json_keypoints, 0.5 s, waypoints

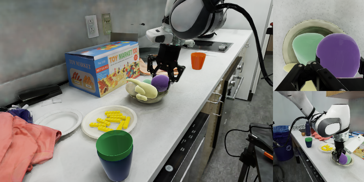R 551 -162 61, 21 -3 -98, -97 11 -21, 61. Camera 377 459 361, 37 -81 -45, -92 -39 -4
{"arm": {"points": [525.8, -158.9, 177.9, 590.6, -166.3, 69.4, 511.9, -157.6, 52.0]}}

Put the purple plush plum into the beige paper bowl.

{"arm": {"points": [534.8, -158.4, 173.2, 579.4, -164.2, 60.1, 539.3, -158.7, 51.6]}}
